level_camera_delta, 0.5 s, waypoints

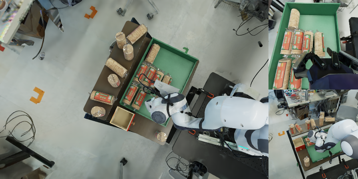R 183 1137 142, 21 85 48, 92 0 -39, 62. Camera 1225, 0 99 12, 100 0 0

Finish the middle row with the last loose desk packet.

R500474400428493517522
